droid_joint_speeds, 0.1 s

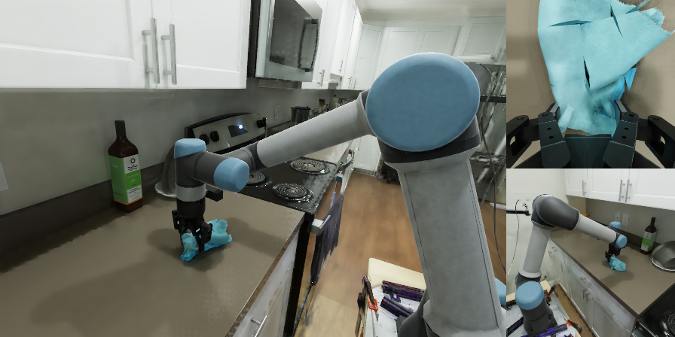R joints -186 -65 95 -120 -90 93, 631 67 26, 0 0 -100, -99 16 0, 55. Camera 253 539 480, 37 -86 -34, -91 -42 7

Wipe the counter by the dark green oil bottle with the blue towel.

[-0.09, -0.01, 0.02, -0.01, 0.00, -0.09, 0.44]
